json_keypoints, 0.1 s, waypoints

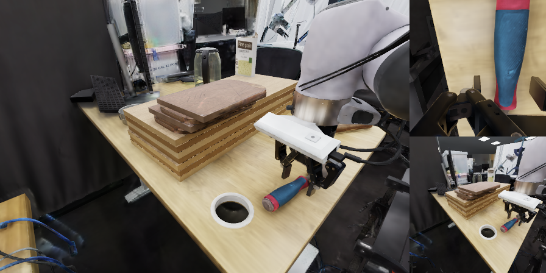R 311 150 28, 1 0 -100, 100 -9 1, 62. Camera 164 513 357, 70 -51 -50, -61 -79 -4
{"arm": {"points": [309.6, 150.3, 148.2, 269.6, 153.7, 27.9, 351.6, 146.6, 28.6]}}

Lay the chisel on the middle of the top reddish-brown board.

{"arm": {"points": [310.7, 148.1, 137.8, 270.5, 150.9, 17.6, 351.9, 144.3, 18.0]}}
